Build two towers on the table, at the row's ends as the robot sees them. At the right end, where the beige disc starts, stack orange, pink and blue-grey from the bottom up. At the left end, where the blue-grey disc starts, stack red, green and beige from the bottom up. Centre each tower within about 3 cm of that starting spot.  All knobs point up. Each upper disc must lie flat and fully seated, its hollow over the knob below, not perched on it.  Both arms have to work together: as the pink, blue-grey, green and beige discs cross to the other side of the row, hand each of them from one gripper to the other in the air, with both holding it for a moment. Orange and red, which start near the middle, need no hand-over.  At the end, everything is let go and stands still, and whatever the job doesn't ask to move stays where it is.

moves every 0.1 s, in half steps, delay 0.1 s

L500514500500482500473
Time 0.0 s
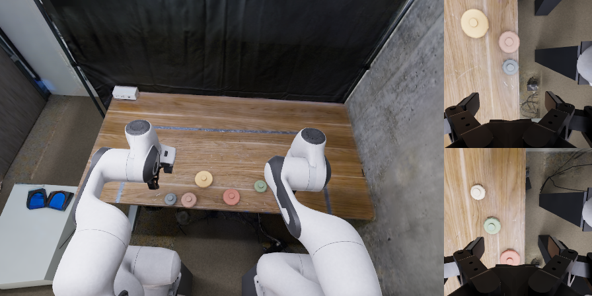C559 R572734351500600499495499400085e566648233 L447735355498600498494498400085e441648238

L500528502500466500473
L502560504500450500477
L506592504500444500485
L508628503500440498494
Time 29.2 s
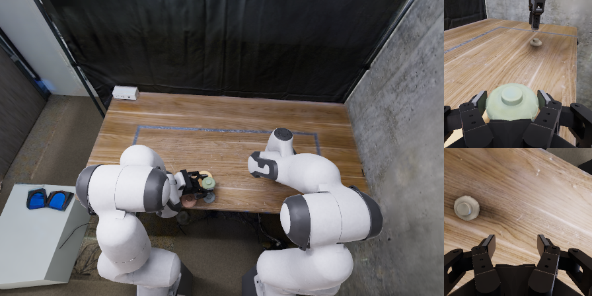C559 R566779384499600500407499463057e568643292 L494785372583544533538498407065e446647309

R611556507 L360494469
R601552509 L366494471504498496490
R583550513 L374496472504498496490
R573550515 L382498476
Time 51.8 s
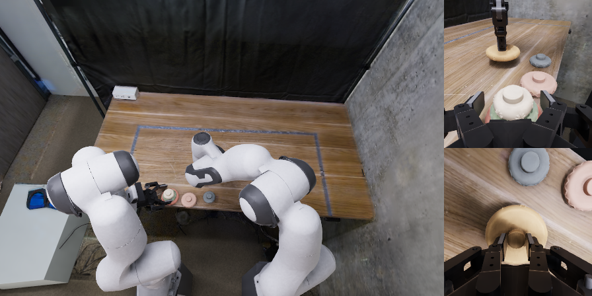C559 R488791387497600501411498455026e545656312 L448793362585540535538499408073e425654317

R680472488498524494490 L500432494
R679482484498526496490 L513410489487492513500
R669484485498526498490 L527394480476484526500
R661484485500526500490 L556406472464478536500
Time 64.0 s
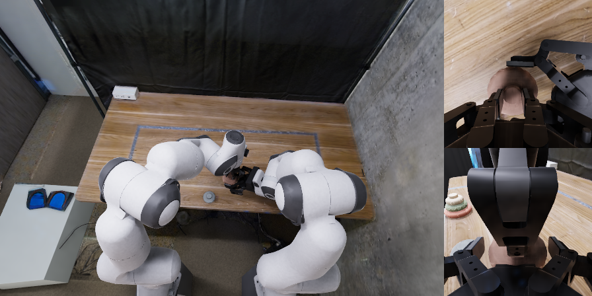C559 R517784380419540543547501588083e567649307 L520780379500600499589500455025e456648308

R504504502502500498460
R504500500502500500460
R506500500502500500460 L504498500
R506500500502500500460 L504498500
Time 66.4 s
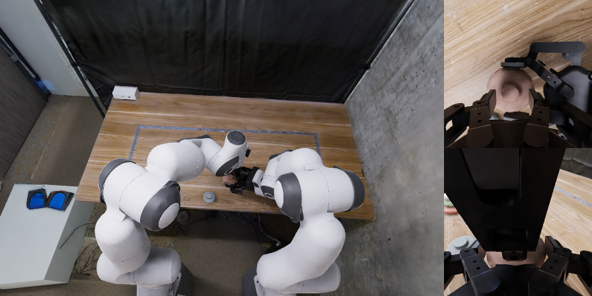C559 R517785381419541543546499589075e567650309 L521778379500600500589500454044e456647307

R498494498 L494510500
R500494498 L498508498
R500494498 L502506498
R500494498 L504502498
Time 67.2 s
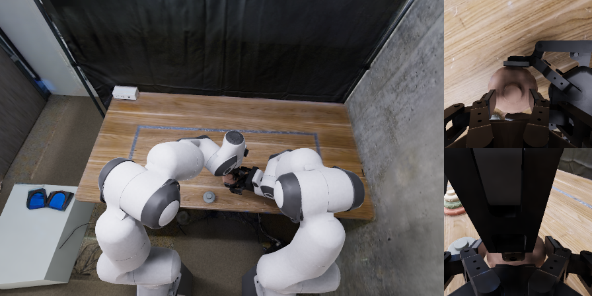C559 R517785381419540542546499589075e567650309 L520780379500600499590499456044e456647307

R516498499 L502448502
R530498500 L500444500
R562500502 L498448500500506502500
R588502502 L496456500500506502500
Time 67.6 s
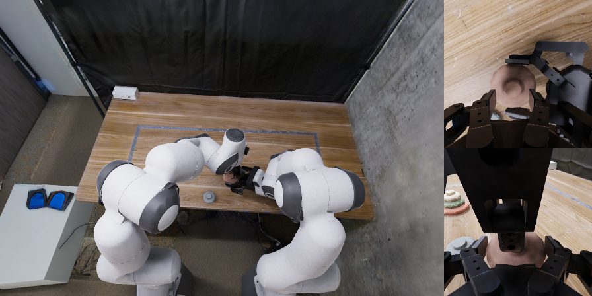C559 R519785381419540543547499589075e568650309 L521776380501600499590499457044e456646305

R623502506 L486468493500506502500
R645504509 L477478485500506502500
R655506510 L454488467500506500500
R659508514 L435494452500506502500
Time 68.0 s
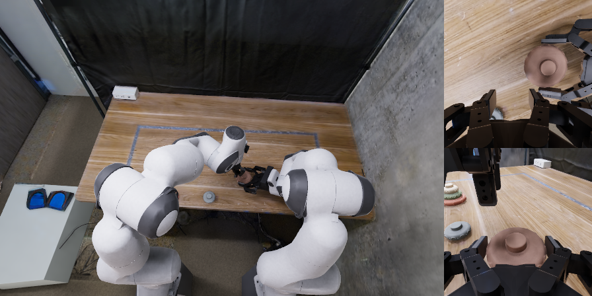C559 R537785382419540543547498588075e574650309 L520772379500600499590499457044e456645301

R654512518 L416516439502506502500
R652518518 L405536434504506502500
R642524519494496500490 L410554438506506502500
R634528519494496500490 L416566441506506500500
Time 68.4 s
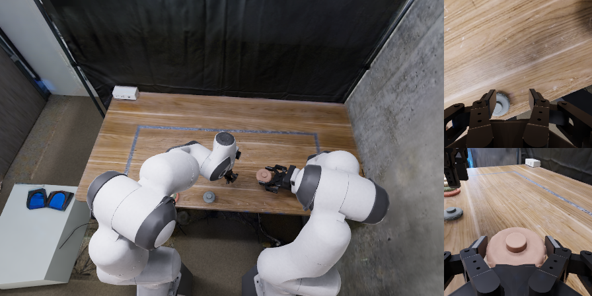C559 R561783383420540545548497588075e582651309 L510777371500600496590498457044e455643295

R619530518494496502490 L429566453506506500514
R609530517496496502490 L439564460506506500514
R595538516496496502490 L452558471506506500511
R583546513494496502490 L463558480506506500500
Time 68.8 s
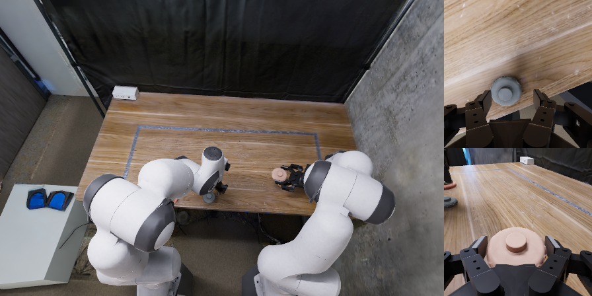C559 R580784385420540545548497588075e589655312 L499787363500600497590499457057e454643295

R557558510494494502490 L475556492504506500500
R535566508494494502490 L488554499
R516564507496494502490 L498544502
R506560504496494502490 L504538506
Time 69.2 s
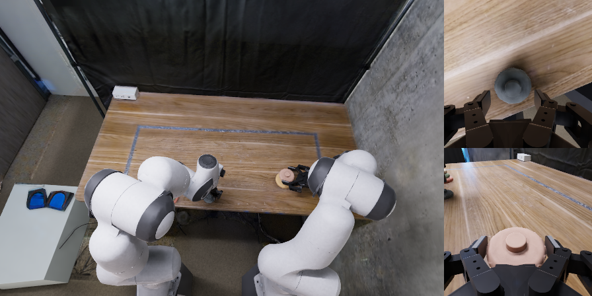C559 R589789386420541545548499588075e593659317 L495795361499600498590500456058e453644299

R504544504 L506524506
R502532504 L509512507
R502522506 L511504509504504500500
R502518504 L511500511504504500500
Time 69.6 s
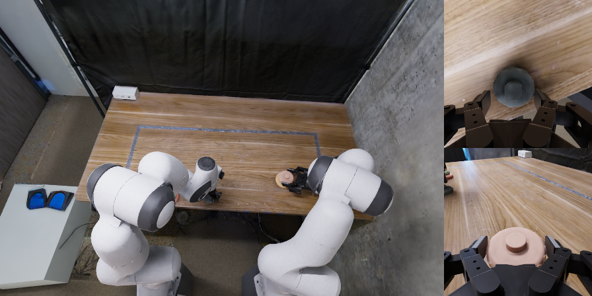C559 R589793386420541543548501588075e595663320 L494799360500600497590499457058e452646304

R502516504 L511498511504504500500
R502516504 L509500511504504500500
R500516502 L509500507
R500514500 L506502506
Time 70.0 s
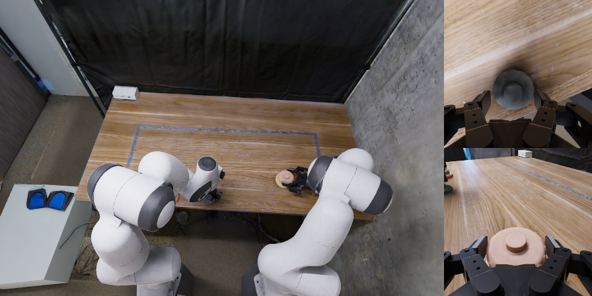C559 R589794387420541543547501588075e595663321 L495798361499600498590500456058e452646304

R500508500 L504502502
hold
hold
R502496500
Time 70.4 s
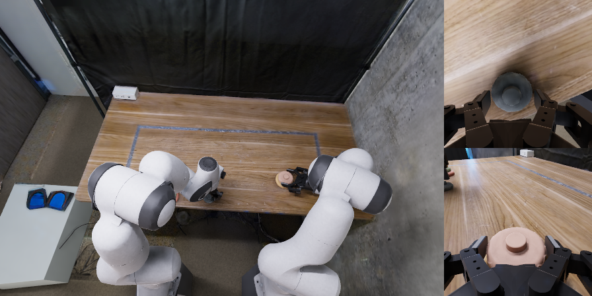C559 R589796387419541542546500589075e596665322 L496799361500600499589500455058e453646305

R500496498
R498496498
R498496498
R498496498
R498496498
R498496498
R498496498
R498496498
R498496498
R498496498
R498496498
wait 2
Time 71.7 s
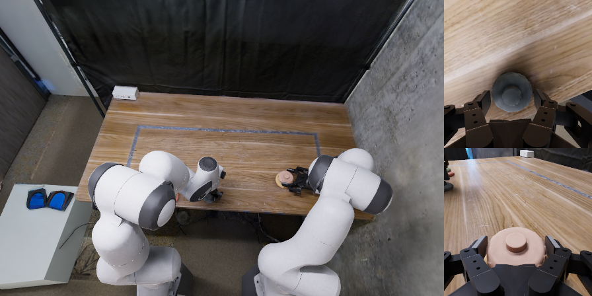C559 R589795387419540542546500589075e596665322 L495799361500600499589500455058e453646305

hold
hold
hold
hold
R502508502 L498498500500500500460
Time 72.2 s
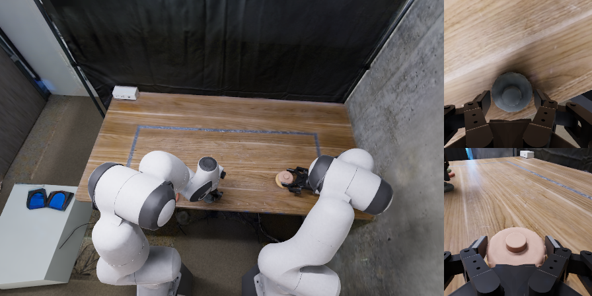C559 R589795386419540542546500589075e596664321 L495799361500600499589500455058e453646305

R502512502 L498498500500500500460
R504518502 L498498500500500500460
R504524504 L498498500500500500460
R504530504 L498498500500500500463
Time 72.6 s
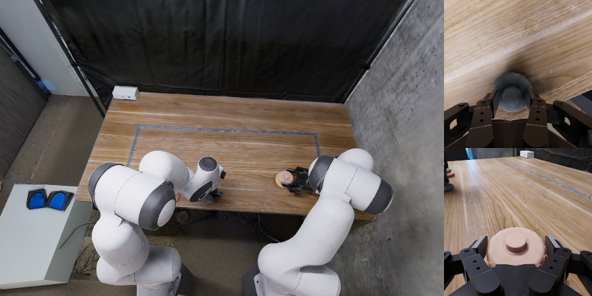C559 R589795386419540542546500589075e596664321 L495799361500600499589500455033e453646305

R506534504 L498498500500500500472
R506530506 L498500500500500500475
R507526508 L498500500500500500475
R507524510 L498500500500500500475
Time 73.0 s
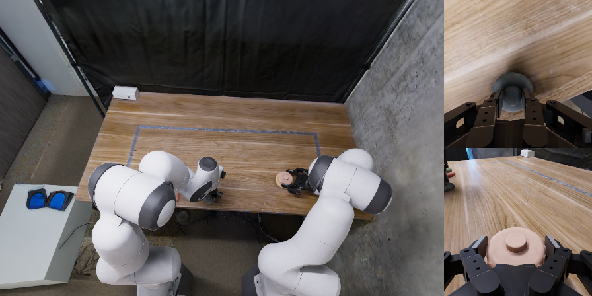C559 R589796386419540542546501589075e596665322 L495799361500600499589500455025e453646305

R507524510
R509524509
R509524509
R507524508
R504520506
R504510506
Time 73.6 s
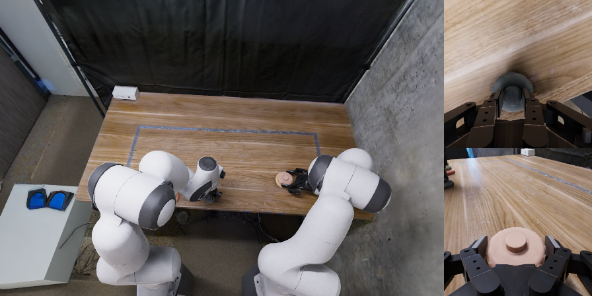C559 R589798386418540541545501589075e597666323 L495799361500600499589500455025e452646305

R504508506
R504508506
R504508506
R502506500500502498514 L502488498
R500504496500502498510 L502476498
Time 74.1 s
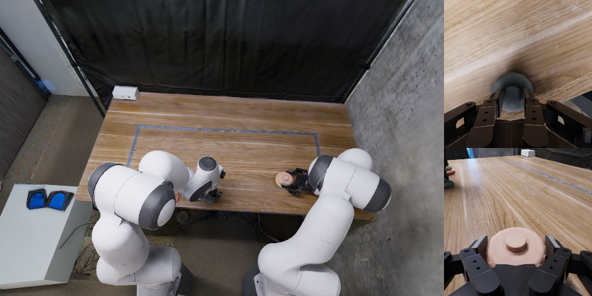C559 R589798386418540541545500589075e597667323 L495799361500600499589500455025e453646304

R500502496500502498510 L502450500
R500500496500502498505 L500428500
R500482498 L521416517
R500470498 L546412535
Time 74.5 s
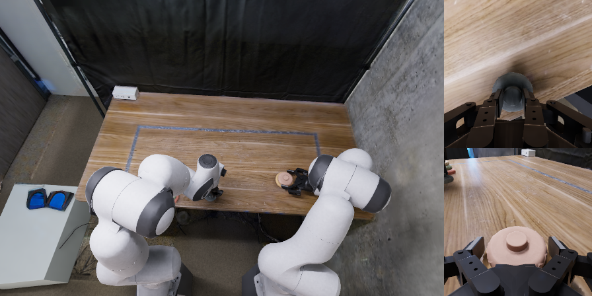C559 R589799386418540541545500589085e597667323 L497793362501600499589499455025e453644300

R494440496 L574430551
R488410493 L592450562
R443404484 L594472558
R400408470 L590488556494498500490
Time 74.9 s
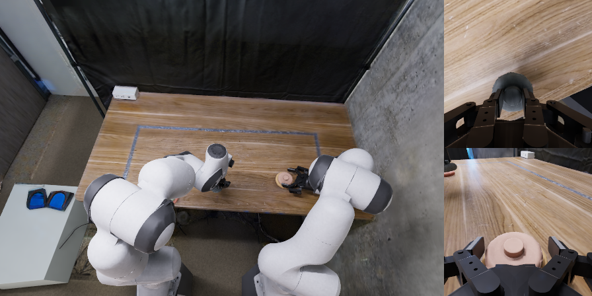C559 R589794387419540542546498589085e596664321 L506781370500600502589501454025e454643295

R359430459 L577502549492498501490
R339452456494504498500 L569506544492496501490
R335464453494504498500 L552510535492496501490
R338470450496504496500 L540510529492496501490
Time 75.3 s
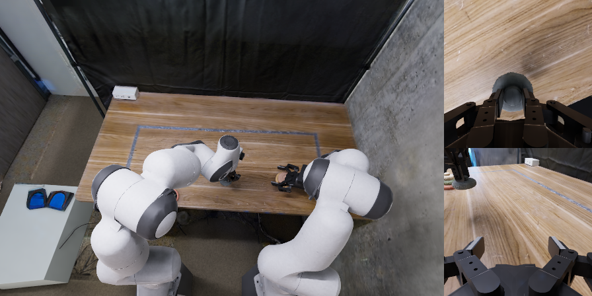C559 R571787385418539542545499589085e588656314 L516779376501600502588500453025e455645301

R350472450498504496500 L525510520494496502490
R358472451498502494500 L513510513494496502490
R377474454 L507510510496496504490
R391474459 L504510506496496504490
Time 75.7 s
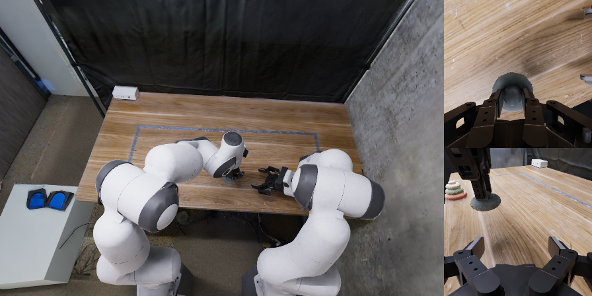C559 R547785380418539541545501589085e579651310 L520779379502600500589499454025e455647306

R411476464 L502508506496498504490
R428478469 L502508506496498504490
R448480473 L502508506
R462482476 L504506504
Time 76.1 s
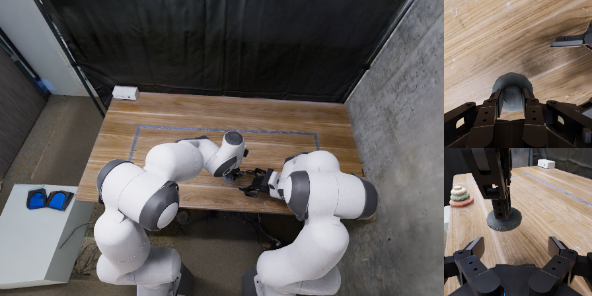C559 R532784377418540541545501589085e573649307 L520779379500600500589500454025e455647307

R479484481 L502504502
R491486483
R499486484
R501488486
